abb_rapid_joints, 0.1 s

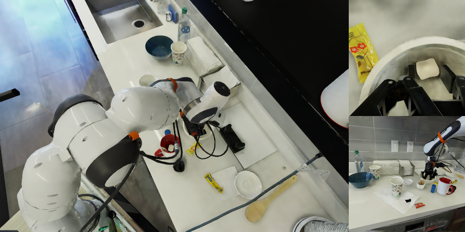R joints -7 30 -4 -107 10 125 14, 578 -76 17, -19 15 -97, 49 87 4, 39. Camera 224 -262 927, 34 29 -89, 65 -76 0
MoveAbsJ [-6.6,30.2,-3.7,-107.1,9.7,125.3,13.5], vmax, fine, tool0;
g_MoveTo 38.6;

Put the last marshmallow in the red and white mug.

g_MoveTo 22.4;
